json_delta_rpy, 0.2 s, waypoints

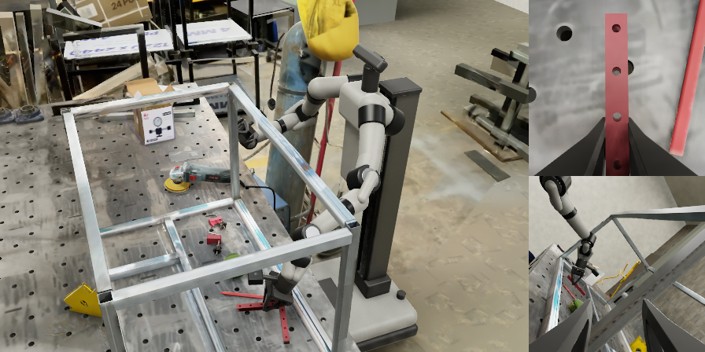R 383 -161 213, 3 94 35, 58 -30 76, 39. L 563 505 36, 48 -14 -87, -27 -96 1, 16. Camera 933 1493 1217, -28 -77 -56, -94 34 0

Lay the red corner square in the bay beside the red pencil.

{"right": {"rotation": {"roll": 0.0, "pitch": -0.1, "yaw": -0.1}, "grip": 0.45}, "left": {"position": {"x": 1.7, "y": 2.6, "z": -11.1}, "rotation": {"roll": 0.5, "pitch": -1.6, "yaw": 0.0}, "grip": 0.00}}
